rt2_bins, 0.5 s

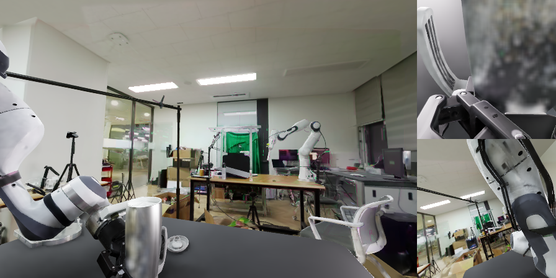R 461 19 50, 0 -86 -51, -100 0 1, 81. Camera 95 -324 366, 91 40 9, 40 -92 1

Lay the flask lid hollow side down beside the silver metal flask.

0 127 127 129 127 126 128 0
